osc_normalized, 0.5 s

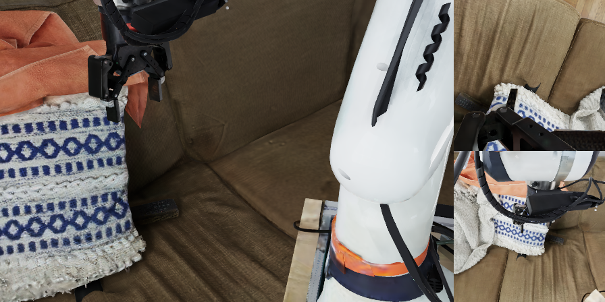R 188 375 608, -14 -6 -99, -92 39 11, 88. Camera -668 27 1193, 79 19 -58, 24 -97 0

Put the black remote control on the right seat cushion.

[0.446, -0.189, -0.533, 0.160, -0.248, -0.005, -1.00]
